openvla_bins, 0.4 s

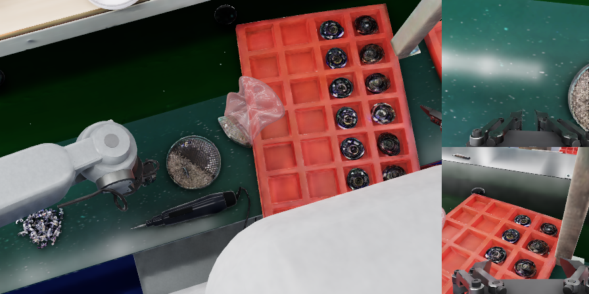R 416 -102 940, -49 -47 74, 79 -59 15, 89. L -169 82 1040, 0 23 97, 92 -38 9, 18. Camera 1084, 0 -23 -97

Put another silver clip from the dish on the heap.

128 128 128 128 128 128 255 161 117 134 128 125 122 50
